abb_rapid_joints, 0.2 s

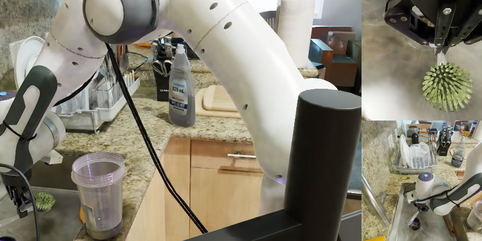R joints 36 46 3 -101 -9 154 -67, 527 428 55, 10 4 -99, 92 38 11, 6. Camera -348 383 644, 83 -41 -39, -44 -90 0
MoveAbsJ [36.3,45.9,3.1,-101.1,-9.1,153.5,-67.1], vmax, fine, tool0;
g_MoveTo 6.4;

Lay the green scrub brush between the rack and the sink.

MoveAbsJ [35.9,41.9,2.9,-103.6,-8.2,151.9,-66.5], vmax, fine, tool0;
g_MoveTo 0.0;
